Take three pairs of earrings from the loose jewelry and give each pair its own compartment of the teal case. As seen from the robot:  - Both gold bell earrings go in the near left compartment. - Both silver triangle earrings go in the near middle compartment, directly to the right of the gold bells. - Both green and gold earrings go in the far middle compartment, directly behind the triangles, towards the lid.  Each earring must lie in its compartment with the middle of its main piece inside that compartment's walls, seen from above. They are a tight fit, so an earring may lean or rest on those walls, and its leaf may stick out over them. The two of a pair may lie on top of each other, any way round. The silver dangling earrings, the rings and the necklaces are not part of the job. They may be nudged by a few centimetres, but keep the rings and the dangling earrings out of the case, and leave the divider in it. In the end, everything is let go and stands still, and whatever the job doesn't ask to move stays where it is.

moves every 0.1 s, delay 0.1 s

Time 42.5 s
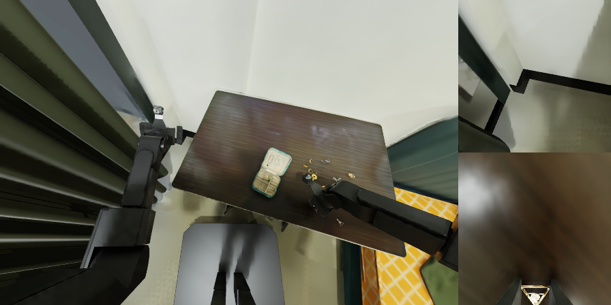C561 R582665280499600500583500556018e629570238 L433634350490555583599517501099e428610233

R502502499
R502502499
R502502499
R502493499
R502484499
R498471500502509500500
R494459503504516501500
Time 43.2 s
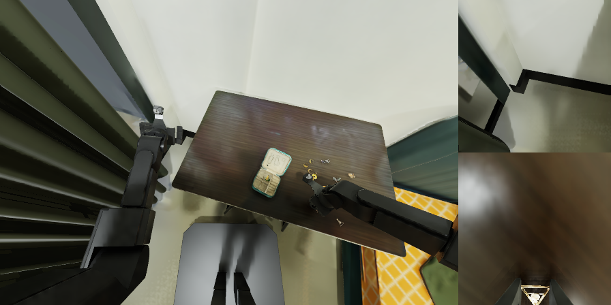C561 R582662281501600501587498549018e628571238 L433634350490555583599517501099e428610233

R478458505505519502500
R464463508505520503500
R447475514507520505500
R435487516507520506500
R433494516505521506500
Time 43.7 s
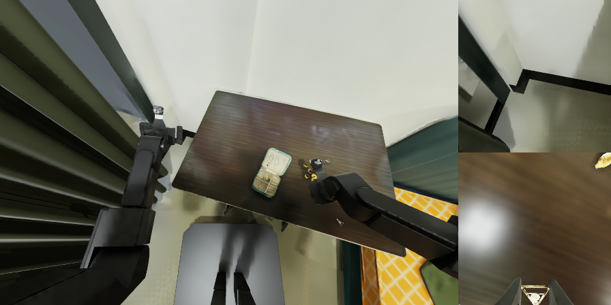C561 R571649286506599508599493510018e622578238 L433634350490555583599517501099e428610233

R439494521506521505500
R442496521506521504500
R446500519505521503500
R449505517504521503500e447524534
R452507517504522502500e446519533
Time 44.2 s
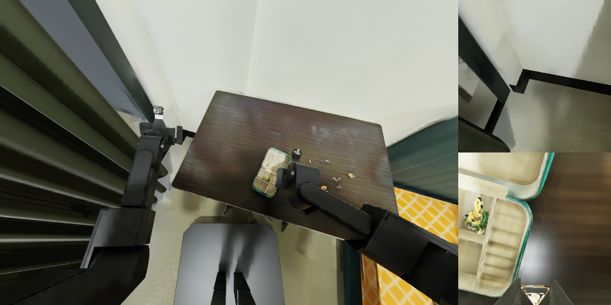C561 R545648296507598517594499466018e599598246 L433634350490555583599517501099e428610233

R468516513503515500500
R479527506501511500500
R496528495497508500500
R501523490496503501500e485513471
R502510495e492507480
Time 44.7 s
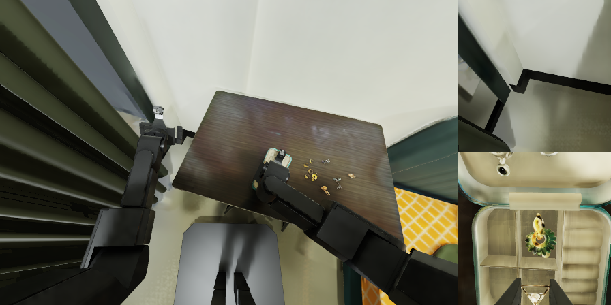C561 R536656301510597520588500453018e582605249 L433634350490555583599517501099e428610233

R499505493498503501500
R497502496
R497501497
R496501497
R496500497
